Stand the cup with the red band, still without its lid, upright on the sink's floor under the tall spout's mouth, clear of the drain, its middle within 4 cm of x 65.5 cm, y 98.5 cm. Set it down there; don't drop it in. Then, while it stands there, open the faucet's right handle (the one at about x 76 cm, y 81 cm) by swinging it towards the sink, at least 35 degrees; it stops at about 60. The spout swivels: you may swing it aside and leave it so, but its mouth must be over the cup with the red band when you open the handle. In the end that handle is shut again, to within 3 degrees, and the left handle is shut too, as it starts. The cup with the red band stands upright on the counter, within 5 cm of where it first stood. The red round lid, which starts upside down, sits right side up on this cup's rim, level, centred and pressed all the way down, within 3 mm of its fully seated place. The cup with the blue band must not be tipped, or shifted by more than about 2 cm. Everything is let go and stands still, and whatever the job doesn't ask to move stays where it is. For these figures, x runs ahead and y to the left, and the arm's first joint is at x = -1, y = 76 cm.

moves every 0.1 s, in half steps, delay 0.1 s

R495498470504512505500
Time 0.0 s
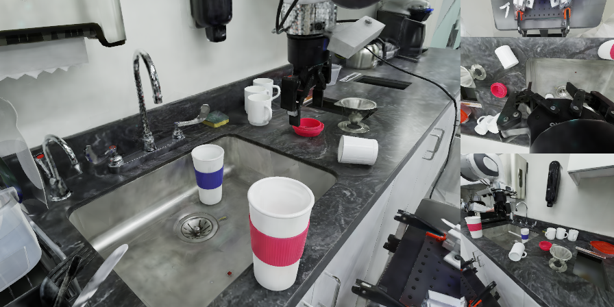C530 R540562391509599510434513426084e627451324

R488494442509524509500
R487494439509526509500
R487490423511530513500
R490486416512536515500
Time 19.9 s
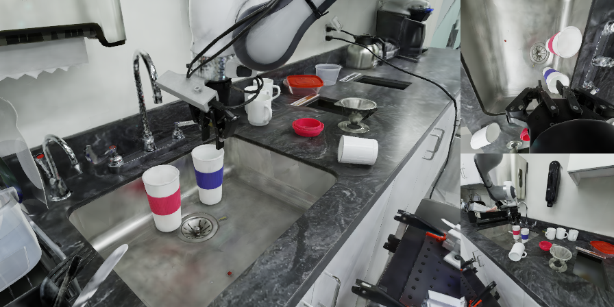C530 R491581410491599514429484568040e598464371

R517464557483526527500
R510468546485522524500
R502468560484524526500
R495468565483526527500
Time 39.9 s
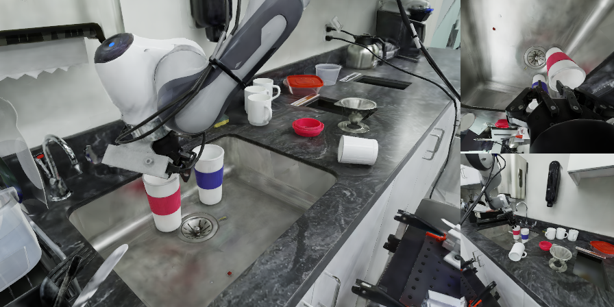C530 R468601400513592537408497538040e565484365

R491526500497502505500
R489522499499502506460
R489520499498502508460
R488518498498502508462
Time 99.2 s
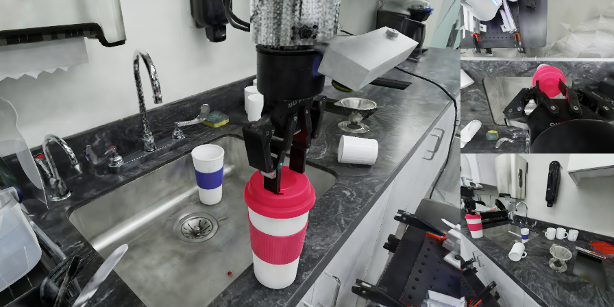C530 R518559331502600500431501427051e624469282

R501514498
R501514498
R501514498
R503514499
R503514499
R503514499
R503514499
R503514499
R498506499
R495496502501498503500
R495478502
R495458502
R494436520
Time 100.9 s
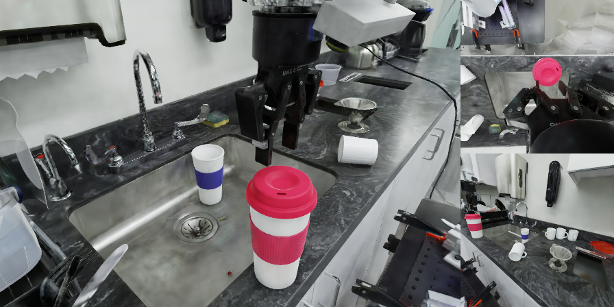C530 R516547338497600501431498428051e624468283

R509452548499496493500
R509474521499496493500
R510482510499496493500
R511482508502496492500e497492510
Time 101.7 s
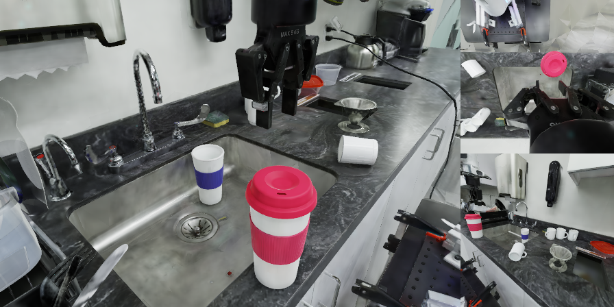C530 R517541343500600501431500427051e622466285

hold
hold
hold
hold
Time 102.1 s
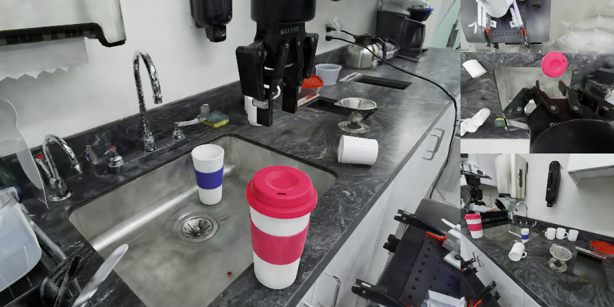C530 R517541344500600500432500427051e622465286

hold
hold
hold
hold
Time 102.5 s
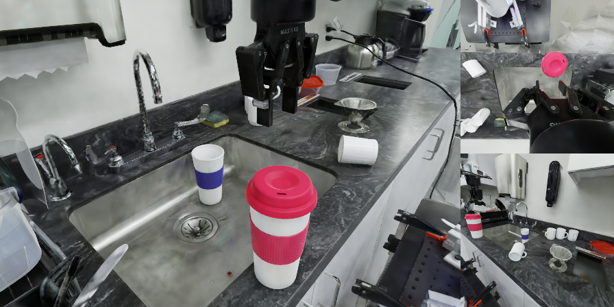C530 R517541344500600500432500427051e622465286

hold
hold
hold
hold
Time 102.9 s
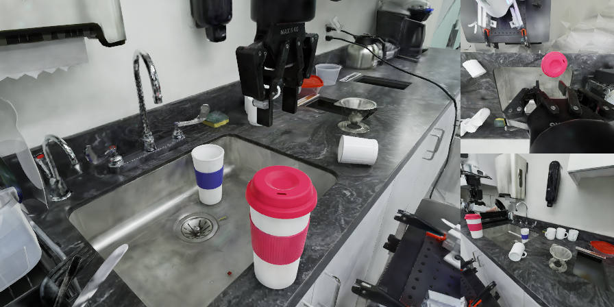C530 R517541344500600500432500427051e622465286

hold
hold
hold
hold
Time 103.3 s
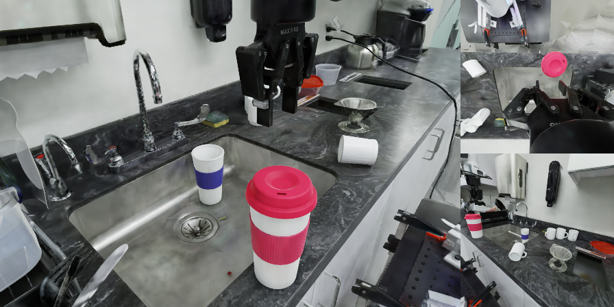C530 R517541344500600500432500427051e622465286

done
